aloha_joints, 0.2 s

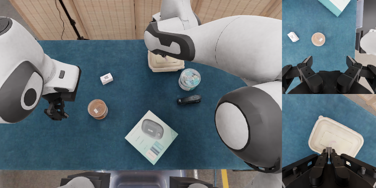R joints 0 30 16 -103 -10 132 -56, 635 -91 138, 1 0 -100, 52 -85 0, 3. L joints -1 -40 0 -155 0 111 45, 317 245 301, -6 -1 -100, -100 1 6, 85. Camera 148 -6 849, 36 2 -93, 5 -100 0
[-0.014, -0.697, 0.007, -2.700, -0.004, 1.945, 0.788, 1.00, -0.007, 0.519, 0.281, -1.804, -0.182, 2.307, -0.978, 0.03]

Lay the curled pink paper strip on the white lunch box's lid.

[-0.014, -0.697, 0.007, -2.700, -0.004, 1.945, 0.788, 1.00, -0.005, 0.612, 0.260, -1.722, -0.199, 2.306, -0.999, 0.00]
